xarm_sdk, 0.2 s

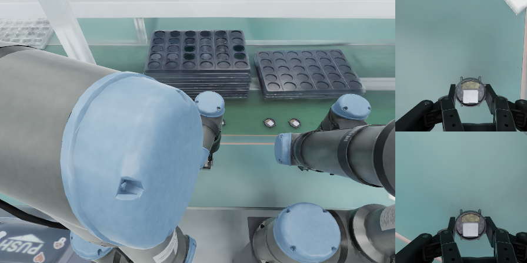R 266 -362 33, 0 -1 -100, -58 82 0, 43. L 274 -19 33, 1 0 -100, 100 -7 0, 43. Camera -112 2 795, 56 1 -83, 1 -100 -1
right.set_servo_cartesian([266.0, -361.7, 33.0, -179.8, -0.3, -144.6])
right.set_gripper_position(415)
left.set_servo_cartesian([274.3, -18.6, 33.1, 179.7, -0.2, 85.8])
left.set_gripper_position(414)

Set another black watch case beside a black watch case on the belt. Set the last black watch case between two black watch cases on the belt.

right.set_servo_cartesian([277.1, -367.8, 33.1, -179.8, -0.3, -133.1])
right.set_gripper_position(247)
left.set_servo_cartesian([285.3, -27.4, 33.1, 179.8, -0.2, 82.7])
left.set_gripper_position(241)
